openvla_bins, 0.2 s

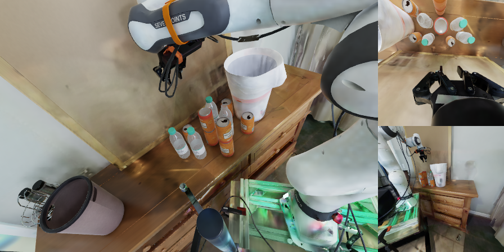R -60 -193 656, 12 52 85, -76 60 -26, 50. Camera 725, -27 -63 -73

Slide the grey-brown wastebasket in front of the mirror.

94 157 121 132 124 127 146
